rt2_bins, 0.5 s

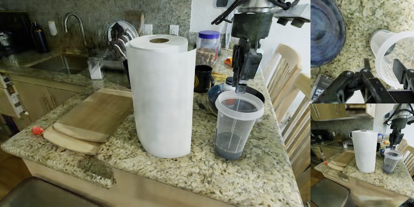R 468 164 174, -8 8 -99, -66 74 11, 42. Camera 272 575 383, 67 -51 -53, -62 -79 -2

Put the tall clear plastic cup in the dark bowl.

0 128 128 114 129 128 128 133
